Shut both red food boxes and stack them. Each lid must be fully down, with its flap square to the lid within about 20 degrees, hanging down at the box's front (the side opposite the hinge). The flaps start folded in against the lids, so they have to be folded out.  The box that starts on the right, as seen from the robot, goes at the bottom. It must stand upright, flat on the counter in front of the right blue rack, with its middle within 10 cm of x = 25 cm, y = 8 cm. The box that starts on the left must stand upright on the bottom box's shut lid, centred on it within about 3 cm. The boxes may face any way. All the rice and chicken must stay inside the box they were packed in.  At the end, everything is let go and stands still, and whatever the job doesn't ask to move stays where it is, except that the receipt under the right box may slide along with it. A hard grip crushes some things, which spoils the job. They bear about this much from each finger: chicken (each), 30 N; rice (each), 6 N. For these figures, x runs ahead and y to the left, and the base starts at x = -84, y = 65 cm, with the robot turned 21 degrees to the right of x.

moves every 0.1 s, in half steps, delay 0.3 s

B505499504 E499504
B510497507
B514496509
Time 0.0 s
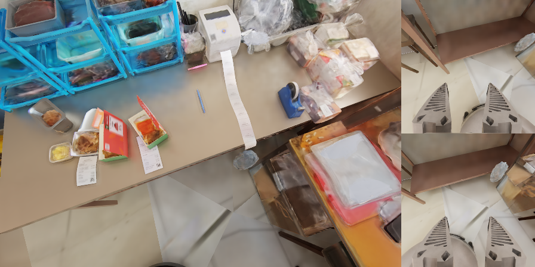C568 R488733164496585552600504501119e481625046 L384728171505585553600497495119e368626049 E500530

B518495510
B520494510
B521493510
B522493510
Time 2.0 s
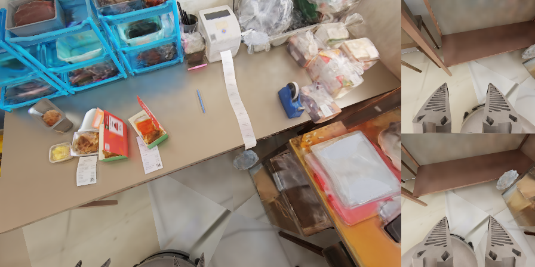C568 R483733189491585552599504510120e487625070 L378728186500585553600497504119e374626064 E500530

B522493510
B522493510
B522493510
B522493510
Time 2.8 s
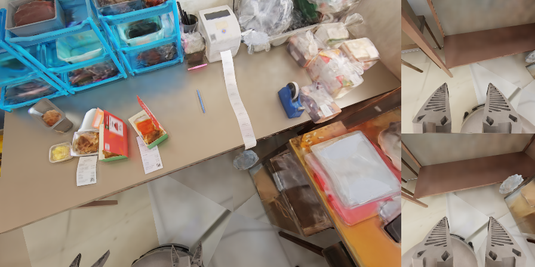C568 R480733201489585552599504514120e489625082 L376728193498585553600497508119e376626071 E500530

B521493510
B522493510
B522493510
B522493510
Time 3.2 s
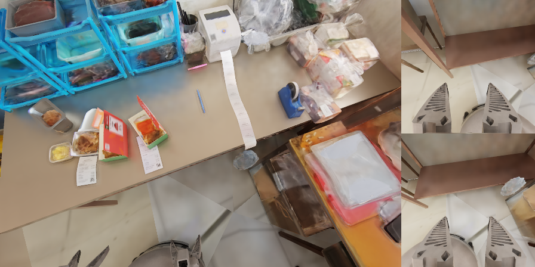C568 R478733206488585551599504516120e490625088 L375728197497585553599497510119e378626075 E500530

B522493510
B521493510
B521493510
B521493510
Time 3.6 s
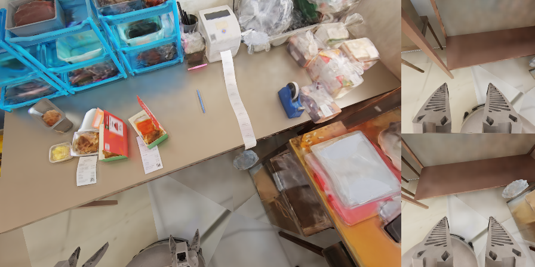C568 R476733213487585551598504518120e490625094 L373728201496585553599497512119e379626079 E500530

B521493510
B521493510
B521492510
B521492510
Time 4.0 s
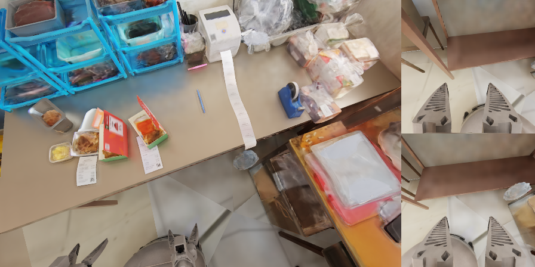C568 R475733218486585551598504520120e491625100 L371728204495585553599497514119e379626082 E500530

B521492510
B522493510
B522493509
B522493509
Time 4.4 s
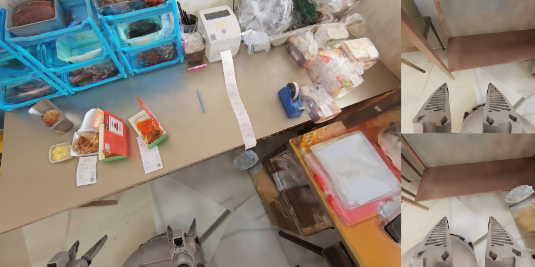C568 R473733223485585550597504522119e491625105 L370728207494585553599497516119e380626086 E500530

B522493510
B521493510
B521493510
B521492510
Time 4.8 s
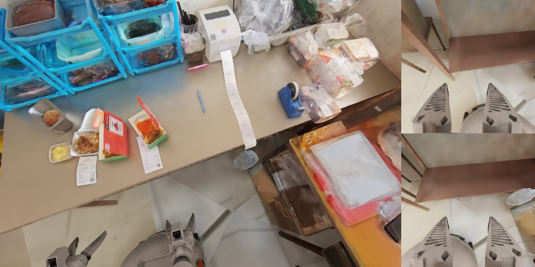C568 R471733229484585550597504524119e492625111 L368728211493585553598497518119e381626089 E500530

B521492510
B521492510
B521493510
B521493510
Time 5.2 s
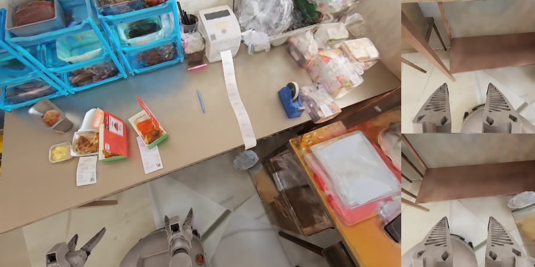C568 R469733234483585550597504526119e492625117 L367728214492585553598497520119e382626093 E500530

B521493510
B521493510
B521493510
B521493510
